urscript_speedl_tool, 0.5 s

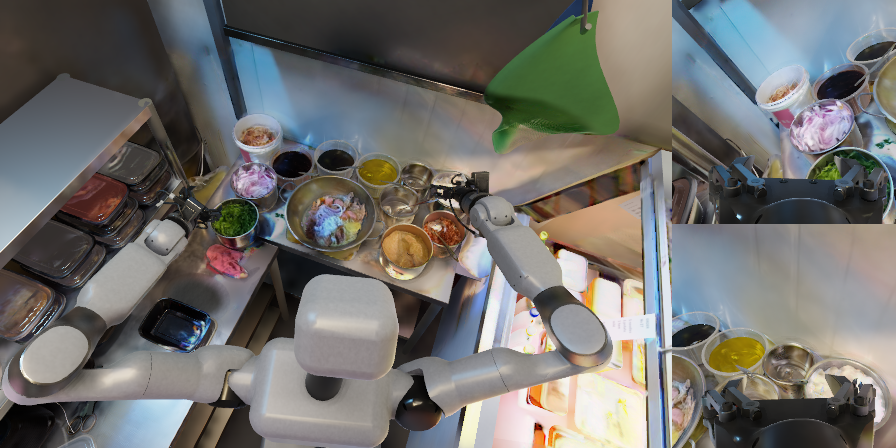R 374 975 786, -15 58 80, 98 1 18, 88. L -363 968 714, 8 53 84, 78 49 -39, 88. Camera 1276, 2 84 54, 100 -3 0

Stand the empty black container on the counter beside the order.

speedl(in_tool([0.000, 0.000, 0.000, 0.00, 0.00, 0.00]), a=5) # right
rq_move(0) # right
speedl(in_tool([-0.117, -0.036, -0.079, 0.10, -0.09, 0.85]), a=5) # left
rq_move(0) # left
